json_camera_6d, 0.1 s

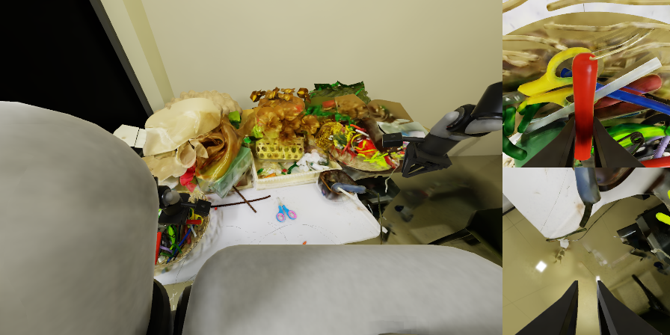R 471 15 484, -1 70 72, 46 -63 62, 16. L -233 183 550, 0 70 72, -4 72 -70, 15. Base. Camera 574, 0 -69 -72
{"right": {"position": [0.471, 0.015, 0.484], "rotation": [-0.887, -0.334, 0.320, 0.462, -0.633, 0.621], "gripper": 0.016}, "left": {"position": [-0.233, 0.183, 0.550], "rotation": [0.999, 0.023, -0.028, -0.035, 0.716, -0.697], "gripper": 0.015}, "base": [0.000, 0.000, 0.000]}

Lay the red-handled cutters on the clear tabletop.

{"right": {"position": [0.471, 0.015, 0.484], "rotation": [-0.887, -0.334, 0.319, 0.462, -0.633, 0.621], "gripper": 0.017}, "left": {"position": [-0.235, 0.175, 0.542], "rotation": [0.999, 0.024, -0.023, -0.033, 0.716, -0.698], "gripper": 0.000}, "base": [0.000, 0.000, 0.000]}
